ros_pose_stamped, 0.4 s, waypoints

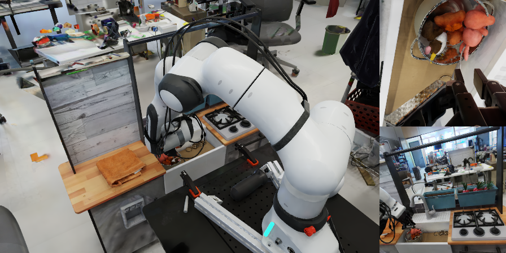R 644 42 148, 30 -18 -94, 91 36 22, 21. Camera -240 464 1072, 66 -39 -64, -51 -86 0
pose: {position: {x: 0.6436, y: 0.0417, z: 0.1479}, orientation: {x: 0.565, y: 0.806, z: 0.012, w: 0.177}}
gripper: {position: 0.0213}

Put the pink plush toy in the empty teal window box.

pose: {position: {x: 0.6546, y: 0.0465, z: 0.1324}, orientation: {x: 0.574, y: 0.799, z: 0.023, w: 0.178}}
